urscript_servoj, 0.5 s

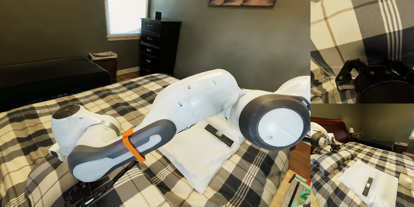R joints 30 66 22 -57 -23 120 -26, 577 519 177, -1 -1 -100, -97 23 1, 77. Camera 192 553 758, 64 -56 -53, -63 -78 7
servoj([0.5149, 1.1578, 0.3836, -0.9988, -0.4018, 2.0948, -0.4616])
rq_move(31)

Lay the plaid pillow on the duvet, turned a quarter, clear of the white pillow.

servoj([0.5158, 1.1428, 0.3840, -0.9943, -0.3934, 2.0799, -0.4600])
